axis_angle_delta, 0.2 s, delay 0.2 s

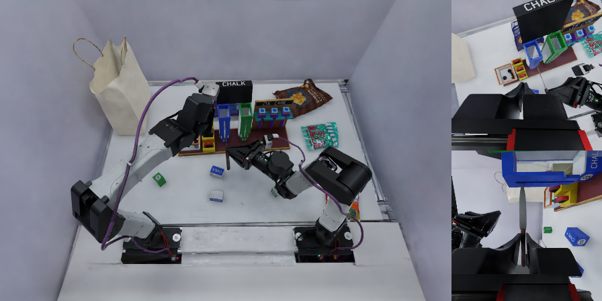R 275 22 170, 66 75 1, 0 1 -100, 12. L 329 101 266, 78 -22 -58, -28 -96 -1, 0. Camera -171 40 954, 49 0 -87, -1 -100 0

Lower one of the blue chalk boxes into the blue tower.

right position: 1.2 0.4 0.0; rotation: -0.46 -0.52 -0.72 0.7; gripper: 0.0
